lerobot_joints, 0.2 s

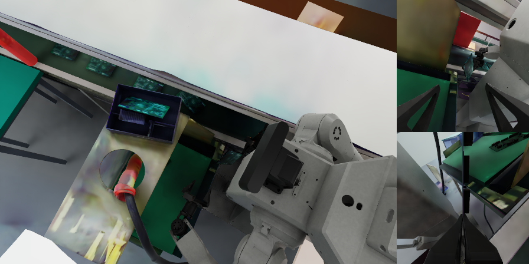R joints 54 0 -17 119 9 1 77, 125 -167 59, 29 84 -46, 85 -45 -28, 2. L joints -36 39 -2 -124 26 14 66, 239 116 208, 1 -98 -20, -94 -8 32, 89. Camera 244 141 1275, 13 -23 -96, -86 -51 0
{"right_j1.pos": 54.1, "right_j2.pos": -0.5, "right_j3.pos": -17.0, "right_j4.pos": 118.8, "right_j5.pos": 9.3, "right_j6.pos": 1.2, "right_j7.pos": 76.7, "right_grip.pos": 2, "left_j1.pos": -35.8, "left_j2.pos": 39.5, "left_j3.pos": -1.9, "left_j4.pos": -124.3, "left_j5.pos": 26.3, "left_j6.pos": 13.5, "left_j7.pos": 65.5, "left_grip.pos": 99}

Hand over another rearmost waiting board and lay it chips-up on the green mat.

{"right_j1.pos": 54.7, "right_j2.pos": -0.9, "right_j3.pos": -17.0, "right_j4.pos": 120.1, "right_j5.pos": 14.5, "right_j6.pos": -2.5, "right_j7.pos": 77.5, "right_grip.pos": 0, "left_j1.pos": -35.8, "left_j2.pos": 39.5, "left_j3.pos": -1.9, "left_j4.pos": -124.3, "left_j5.pos": 26.3, "left_j6.pos": 13.5, "left_j7.pos": 65.5, "left_grip.pos": 100}
